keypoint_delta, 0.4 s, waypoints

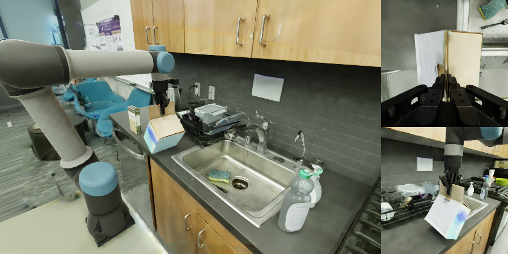R -143 317 908, 0 100 0, 61 0 -79, 4. Camera 695, 0 41 91, 100 0 0

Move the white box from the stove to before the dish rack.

R446536598502500497497500504
